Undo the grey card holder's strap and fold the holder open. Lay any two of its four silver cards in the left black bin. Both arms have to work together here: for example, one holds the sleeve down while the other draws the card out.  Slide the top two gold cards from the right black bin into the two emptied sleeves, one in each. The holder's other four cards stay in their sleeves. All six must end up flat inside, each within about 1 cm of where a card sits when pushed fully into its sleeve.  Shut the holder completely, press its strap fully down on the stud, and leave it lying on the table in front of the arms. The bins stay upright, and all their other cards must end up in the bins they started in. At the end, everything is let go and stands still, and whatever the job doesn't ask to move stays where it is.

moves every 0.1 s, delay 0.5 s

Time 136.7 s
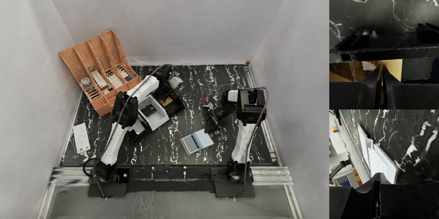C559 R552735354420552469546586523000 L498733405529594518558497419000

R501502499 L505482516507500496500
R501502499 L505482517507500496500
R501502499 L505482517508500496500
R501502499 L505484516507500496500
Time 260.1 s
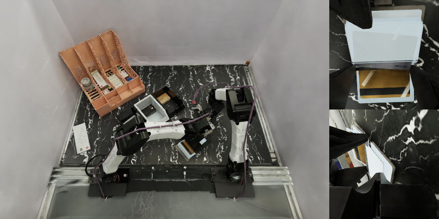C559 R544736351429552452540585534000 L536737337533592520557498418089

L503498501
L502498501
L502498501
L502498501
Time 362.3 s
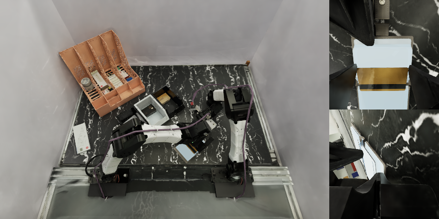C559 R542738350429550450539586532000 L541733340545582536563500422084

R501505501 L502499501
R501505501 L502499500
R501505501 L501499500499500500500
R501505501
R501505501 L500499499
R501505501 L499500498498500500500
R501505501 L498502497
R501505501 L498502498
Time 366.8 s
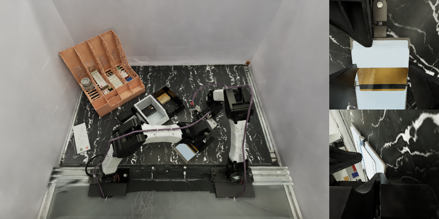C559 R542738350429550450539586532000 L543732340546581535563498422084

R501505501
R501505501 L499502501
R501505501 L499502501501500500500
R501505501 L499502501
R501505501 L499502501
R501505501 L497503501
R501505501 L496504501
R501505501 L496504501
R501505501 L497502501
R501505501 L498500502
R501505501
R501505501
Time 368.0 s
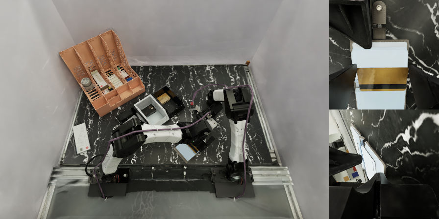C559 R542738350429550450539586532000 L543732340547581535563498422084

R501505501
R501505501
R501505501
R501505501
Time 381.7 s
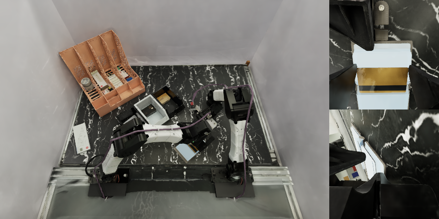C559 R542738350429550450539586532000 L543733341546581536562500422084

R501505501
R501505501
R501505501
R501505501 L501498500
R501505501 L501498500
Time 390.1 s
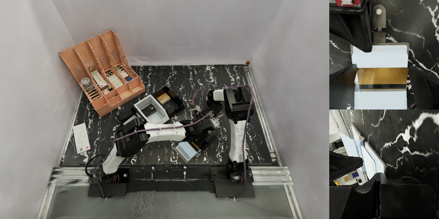C559 R542738350429550450539586532000 L545732341542584534563500422084

R501505501 L498508503497500503500
R501505502 L499508503497500503500
R501505502 L499508503497500503500
R501505502 L499508503498500503500
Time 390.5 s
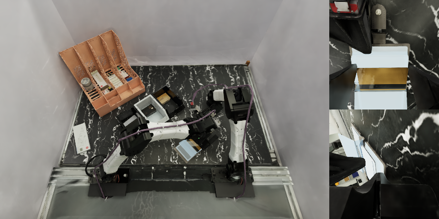C559 R542738350429550450539586532000 L545733341538587530563500422084

R501505502 L498507502
R501505501 L497506500
R501505501 L498503499
R501505501 L499502499
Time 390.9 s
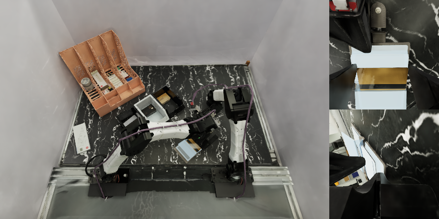C559 R542738350429550450539586532000 L545733341537588529563499422084

R501505502 L499502499
R501505501 L499502499
R501505501 L499502499
R501505502 L499502500
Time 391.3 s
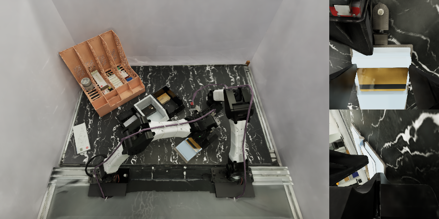C559 R542738350429550450539586532000 L545734342536589529563500422085

R501505501 L499502500
R501505501 L499502500
R501505501
R501505502
R501505502
R501505502 L499502500
R501505502 L499503500
R501505502 L499503500500500500514
R501505502 L499503500500500500508
R501505501 L499502500500500500507
R501505501 L500502499
R501505502 L500502499
R501505502 L500502499
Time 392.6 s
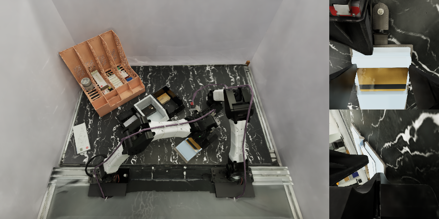C559 R542738350429550450539586532000 L545734342536589528563500422085

R501505502 L500502499
R501505502 L500502499
R501505502 L500502499
R501505501 L500502499
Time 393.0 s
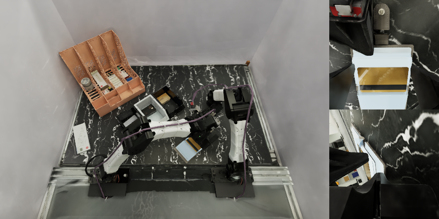C559 R542738350429550450539586532000 L545734342536589529563500422091

R501505501 L500499499
R501505502 L499496499
R501505502 L499493499
R501505502 L499490499
R501505501 L493486494
R501505502 L487482489499499501500
R501505501 L480482484
R501505502 L476482482
R501505502 L479481482
R501505502 L484481484
R501505501 L489481488500498498500
R501505502 L491480490
R501505502 L494478492500497497500
R501505502 L496475494501497496500
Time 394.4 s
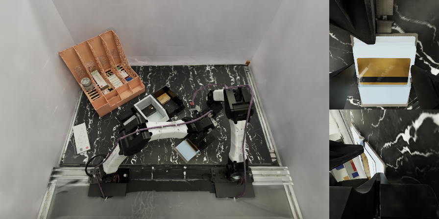C559 R542738350429550450539586532000 L538734338533590527563500422091

R501505501 L497473494501497495500
R501505501 L496473493501497495500
R501505502 L499474495501497495500
R501505502 L502475497501498495500
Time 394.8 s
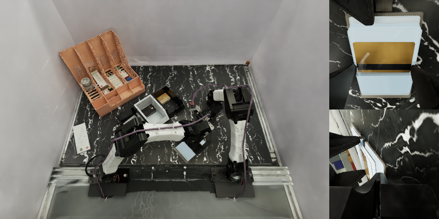C559 R542738350429550450539586532000 L534736335530592525563501422091

R501505502 L504475499502498495500
R501505501 L504475499502497495500
R501505502 L504475499502497495500
R501505502 L504476499502497495500
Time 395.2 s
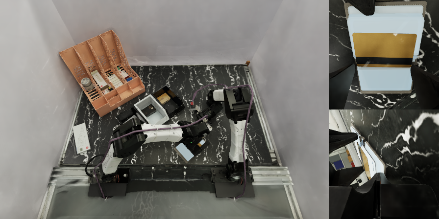C559 R542738350429550450539586532000 L532736334530592525563501422091

R501505502 L504477500502498495500
R501505502 L503483502501498496500
R501505502 L501492502
R501505502
R501505502 L500502502
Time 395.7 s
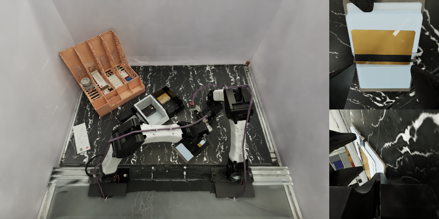C559 R542738350429550450539586532000 L532734333531592525563500423091

R501505501 L501502502
R501505502 L502502501
R501505502 L502501501
R501505502 L502501501
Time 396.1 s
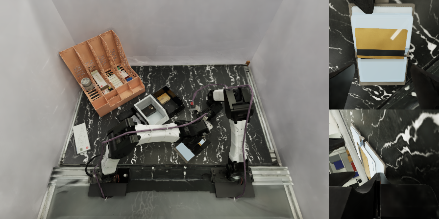C559 R542738350429550450539586532000 L533729333534590527564498423091

R501505501 L502501501
R501505501 L502501500
R501505502 L502502500
R501505502 L501502500
R501505502 L501502500
R501505502 L501502500
R501505502 L501506501499501502500
R501505502 L500509501498501504500
R501505502 L499513501496502506500
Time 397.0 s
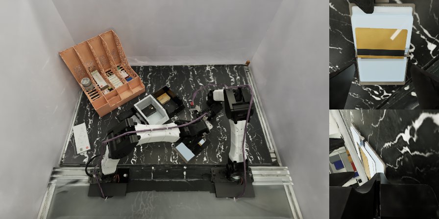C559 R542738350429550450539586532000 L533728333535590527564498424091

R501505501 L496514501495502507500
R501505502 L494512501495502507500
R501505502 L493510501496502506500
R501505501 L493508500497502504500
R501505502 L494508499497502503500
R501505502 L495508499498502502500
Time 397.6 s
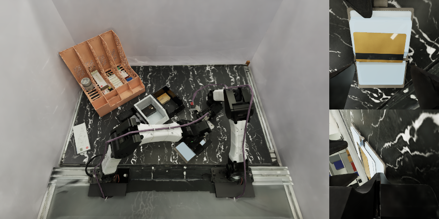C559 R542738350429550450539586532000 L535731334532591526565499424091

R501505502 L495509500498502502500
R501505501 L495510500498502502500
R501505502 L496511500498502502500
R501505502 L496512501498502502500
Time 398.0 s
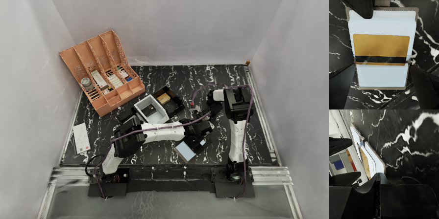C559 R542738350429550450539586532000 L534732334530592524564499424091

R501505502 L497512501498502502500
R501505502 L498510502
R501505502 L498507502
R501505502 L499505502
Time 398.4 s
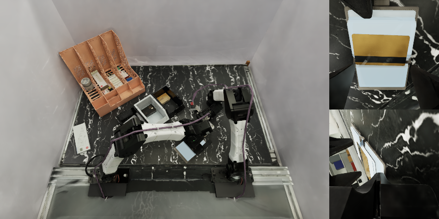C559 R542738350429550450539586532000 L534733334529593524564499423091

R501505502 L499503501
R501505502 L499503501
R501505502 L499503501
R501505502 L499503501
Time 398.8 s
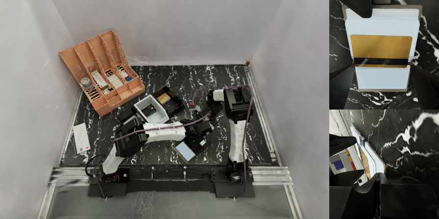C559 R542738350429550450539586532000 L534735334527593523564500423091

R501505502 L499503500
R501505501 L499503499
R501505502 L499503499
R501505502 L498503499
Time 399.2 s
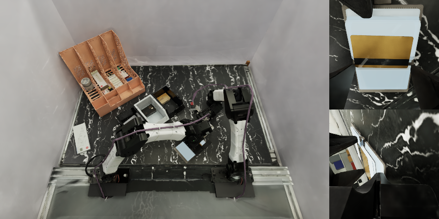C559 R542738350429550450539586532000 L534735334528593522564499423091

R501505502 L498502499
R501505501 L498502499
R501505502 L498501499
R501505502 L498501499
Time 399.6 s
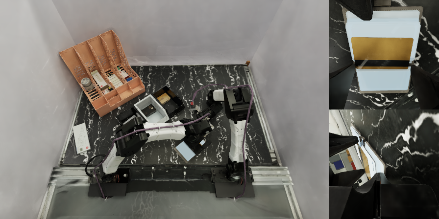C559 R542738350429550450539586532000 L534735334529593522563499422091

R501505502 L498501499
R501505502
R501505502
R501505502
R501505502
R501505502
R501505502 L500499500
R501505501 L501500501
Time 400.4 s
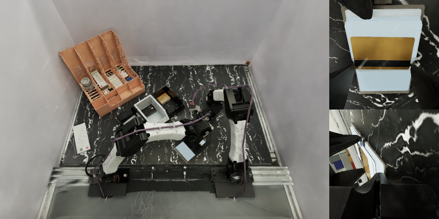C559 R542738350429550450539586532000 L533736334528594521563499422091

R501505502
R501505501
R501505502 L501500501500500500495
R501505502 L501499501500500500495
R501505501 L501500501500500500492
R501505502 L501500501500500500492
R501505502 L501499501500500500494
R501505502 L501499501500500500495
R501505501 L501499501500500500495
R501505502 L501499501500500500495
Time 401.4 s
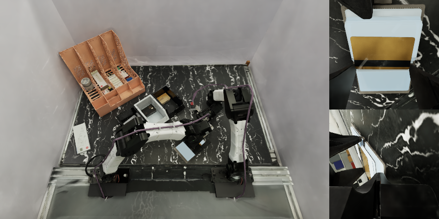C559 R542738350429550450539586532000 L533736334528594521563499422086

R501505502 L501499501500500500506
R501505502
R501505502
R501505502
R501505502
R501505502
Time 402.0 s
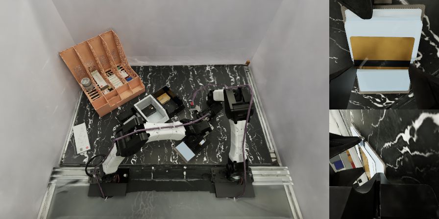C559 R542738350429550450539586532000 L534736334528594521563499422084

R501505502
R501505502
R501505502
R501505502
R501505502
R501505501
R501505502
R501505502 L499497499
R501505501 L498495498
R501505502 L495495496
R501505501 L492495493500499501500
R501505502 L490495490
R501505502 L487495487499499501500
R501505501 L484495485498498502500
R501505502 L483495485498498502500
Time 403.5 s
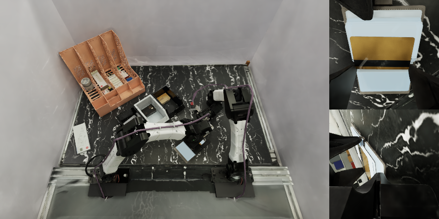C559 R542738350429550450539586532000 L534736335528594521563499422084

R501505502 L485495484498498502500
R501505502 L485495483498498502500
R501505502 L484495482498498502500
R501505502 L484495483498498502500
R501505502 L486495485
R501505502 L487496486
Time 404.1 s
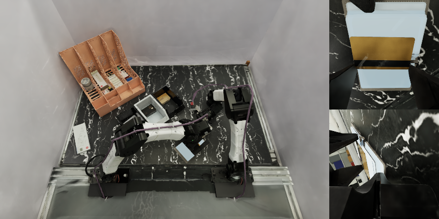C559 R542738350429550450539586532000 L531736333526594521564499423085

R501505502 L488497487
R501505501 L487498486
R501505502 L488498486499498501500
R501505502 L491499488
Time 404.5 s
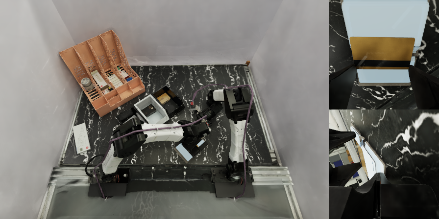C559 R542738350429550450539586532000 L529736331524595520564500423085

R501505502 L493499490
R501505502 L493500491
R501505502 L493500492
R501505502 L493500492
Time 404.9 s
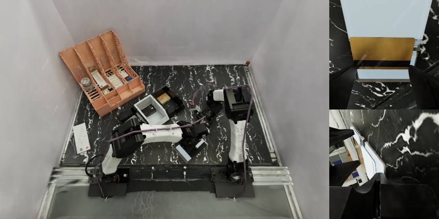C559 R542738350429550450539586532000 L527736329523595519564500423085

R501505502 L493500491
R501505502 L493500491
R501505502 L494500492
R501505502 L496500495
R501505502 L498500499
R501505502
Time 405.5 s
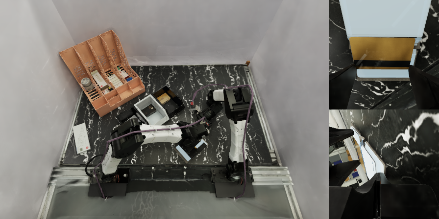C559 R542738350429550450539586532000 L527736329523595519565499424084

R501505502
R501505502
R501505502
R501505502
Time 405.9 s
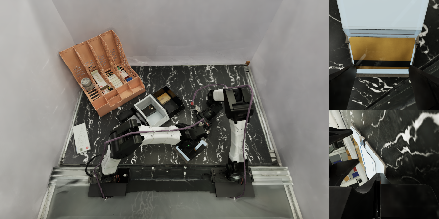C559 R542738350429550450539586532000 L525736327523596519565499424084

R501505502
R501505502
R501505502
R501505502
R501505502 L500500501
R501505502 L501499501499500501500
R501505502 L502498501498500502500
R501505502 L503498501498500503500
R501505502 L504498501498500503500
R501505502 L508499503
R501505502 L509501503498500501500
R501505502 L508503503
R501505502 L509503504
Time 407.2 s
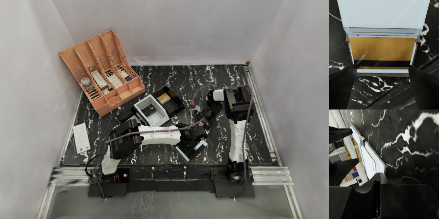C559 R542738350429550450539586532000 L524736326521596518565500424084

R501505502 L510502505498500500500
R501505502 L510502505
R501505502 L509502505
R501505502 L508502504
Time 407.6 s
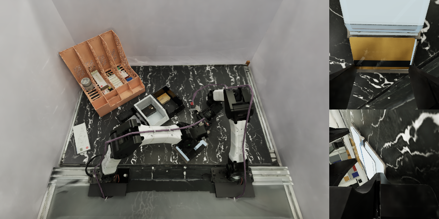C559 R542738350429550450539586532000 L524735326519597518565501424084

R501505502 L507502504
R501505502 L508502504
R501505501 L507502503
R501505502 L505501502
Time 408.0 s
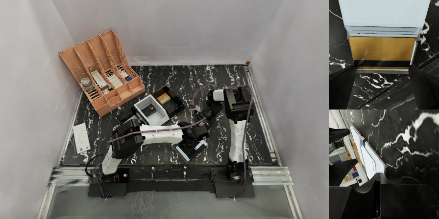C559 R542738350429550450539586532000 L525735327518597517566501424084

R501505502 L502500500
R501505502
R501505502
R501505502
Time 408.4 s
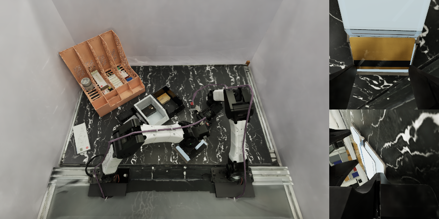C559 R542738350429550450539586532000 L526735328519597517566500425084

R501505502
R501505502
R501505502
R501505502
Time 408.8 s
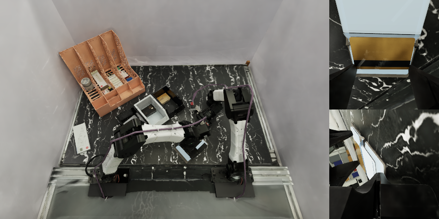C559 R542738350429550450539586532000 L527735328519597516566500425084

R501505502 L501500501
R501505502
R501505502
R501505502 L501500501
R501505502 L501501502
R501505502 L501501502
R501505502 L500502501
R501505502 L500502501
R501505501 L500502500
R501505502
R501505502 L500502500
R501505502 L500502500
R501505502 L500502500
R501505502 L500503500
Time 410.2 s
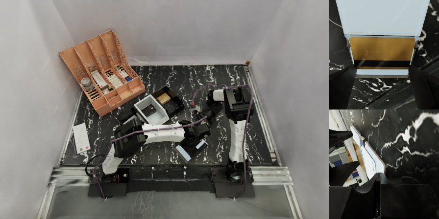C559 R542738350429550450539586532000 L527736328519597516566500425084

R501505502 L500502500
R501505502 L500502500
R501505502 L500502500
R501505502 L500502500
R501505502 L500502500
R501505502
R501505502
R501505502
R501505502
R501505502
R501505502
R501505502
R501505502
R501505502
R501505502 L498500499
R501505502 L497500499
R501505502 L497500499
R501505502 L497500499
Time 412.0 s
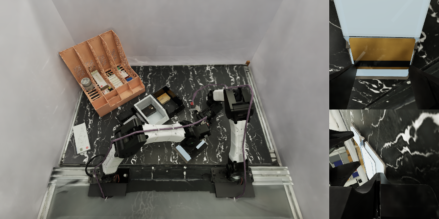C559 R542738350429550450539586532000 L527736328520597516566499425084

R501505502 L497500499
R501505502 L496500499
R501505502 L496500499
R501505501 L496500499
R501505502 L495500498
R501505502 L495500499499501502500
R501505502 L496500498
R501505502 L495500499499501503500
R501505502 L495500499498500503500
R501505502 L496500499498500504500
R501505502 L496500499498500504500
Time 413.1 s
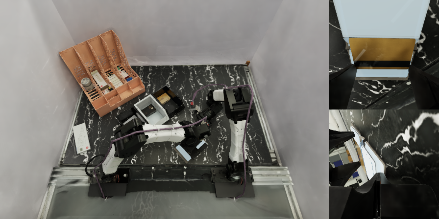C559 R542738350429550450539586532000 L528736328520597516566499425084

R501505502 L498500499498500503500
R501505502 L502500500
R501505502 L504499500
R501505502 L504499501
R501505502 L504499501
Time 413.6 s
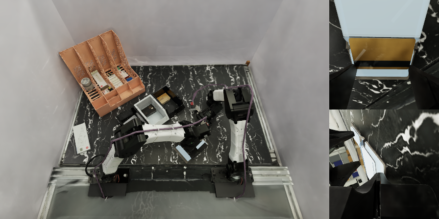C559 R542738350429550450539586532000 L526736328517597515566500424085

R501505502 L504499501
R501505502 L504499501
R501505502 L504499501
R501505502 L504499501
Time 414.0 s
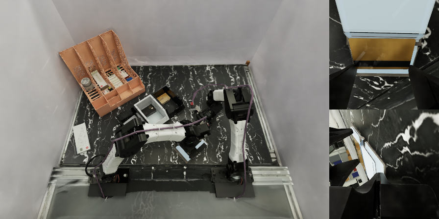C559 R542738350429550450539586532000 L525736328516598514566500425085

R501505502 L504499501
R501505502 L504499500
R501505502 L503499500
R501505502 L503500500
R501505502 L503499500
R501505502 L503500500
R501505502 L503500501
R501505502 L503500501
R501505502 L502499501
R501505502
R501505502
R501505502
R501505502 L501500500
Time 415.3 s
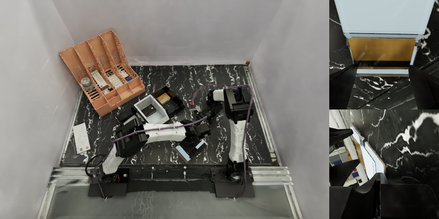C559 R542738350429550450539586532000 L526736328516598514565500424085

R501505502 L501500501500500501500
R501505502 L502500501
R501505502 L502500502
R501505502 L503500502
R501505502 L504500502
R501505502 L504500502
R501505502 L505500503500500500500
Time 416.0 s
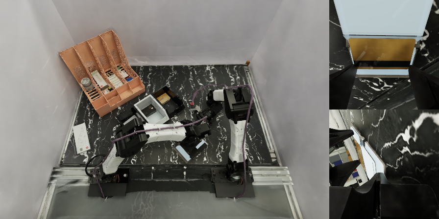C559 R542738350429550450539586532000 L526736328516598514565500424084

R501505502 L504500503
R501505502 L503500502
R501505502
R501505502
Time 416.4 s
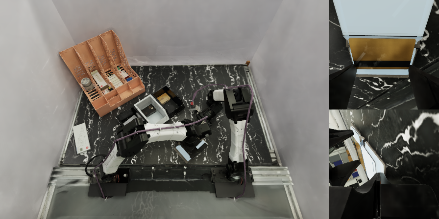C559 R542738350429550450539586532000 L526736328515598513565500424084

R501505502
R501505502
R501505502
R501505502 L498500500
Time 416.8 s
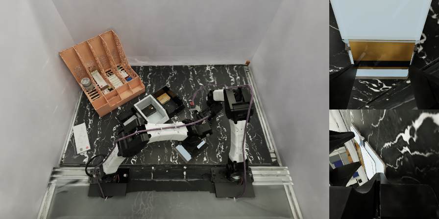C559 R542738350429550450539586532000 L528736328516598513565500424084

R501505502 L498500500
R501505502 L498500500
R501505502 L498500500
R501505502 L498500500
R501505502 L498500500
R501505502 L498500500
R501505502 L498500500
R501505502 L499500501
R501505502 L500500503
R501505502 L501500504
R501505502 L502500505
R501505502 L503500506
R501505502 L505500508
R501505502 L506500509
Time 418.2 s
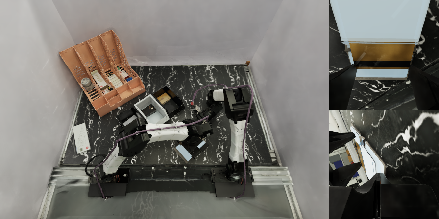C559 R542738350429550450539586532000 L528736328516598513565500424084

R501505502 L506499509
R501505502 L505499507
R501505502 L503499505
R501505502 L501499504
